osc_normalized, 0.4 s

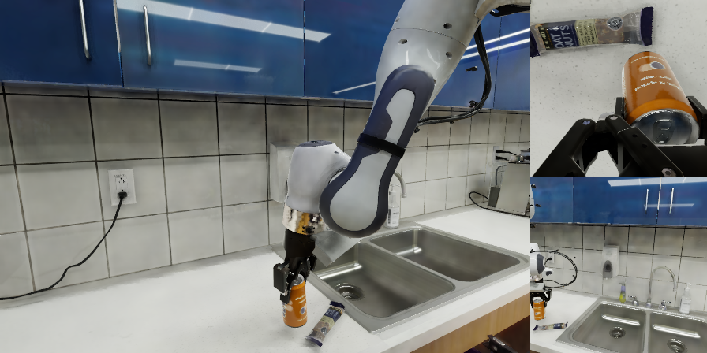R 441 203 109, 19 5 -98, -42 90 -3, 58. Camera -45 467 450, 92 -38 -13, -39 -92 -3

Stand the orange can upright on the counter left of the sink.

[-0.006, 0.018, -0.122, 0.007, -0.003, 0.007, 0.61]
